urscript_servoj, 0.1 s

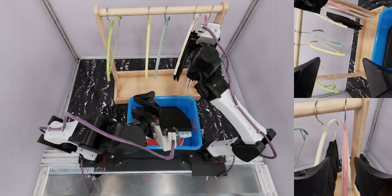R joints 39 78 95 -6 57 -10, 354 -197 512, 95 -30 12, -30 -95 0, 46. L joints -105 85 122 -64 -56 41, 76 0 488, 68 -69 -25, -47 -14 -87, 83. Camera -165 22 957, 50 0 -87, -1 -100 -1
servoj([0.6889, 1.3568, 1.6549, -0.1007, 0.9885, -0.1760]) # right
rq_move(123) # right
servoj([-1.8331, 1.4797, 2.1252, -1.1201, -0.9744, 0.7103]) # left
rq_move(15) # left

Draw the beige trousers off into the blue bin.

servoj([0.6888, 1.3568, 1.6549, -0.1007, 0.9885, -0.1780]) # right
rq_move(127) # right
servoj([-1.9161, 1.5020, 2.1353, -1.2838, -1.0292, 0.7098]) # left
rq_move(0) # left
